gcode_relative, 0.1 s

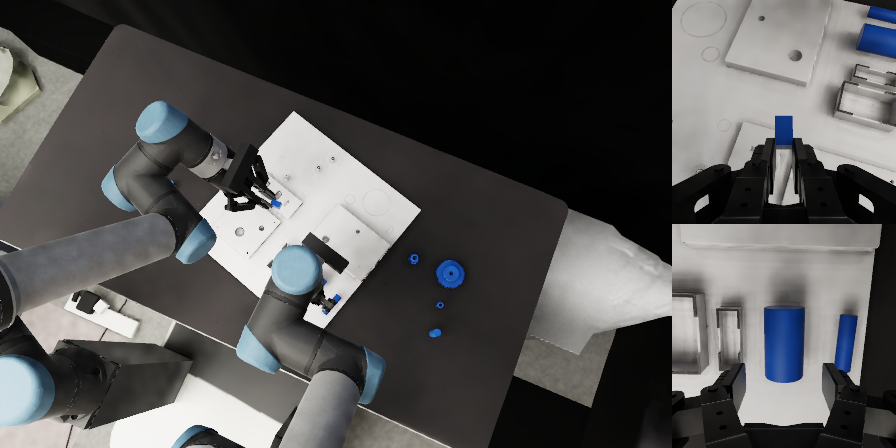R 361 -131 69, 0 0 -100, -27 -96 0, 52. L 500 22 104, 0 -58 -82, -100 1 0, 12. Camera 269 -231 1130, 22 9 -97, 39 -92 0

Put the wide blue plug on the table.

T1 G91 G1 X-0.1 Y-0.2 Z-7.4
T2 G91 G1 X0.0 Y0.0 Z0.0 A0.0 B0.0 C0.0 S0.0
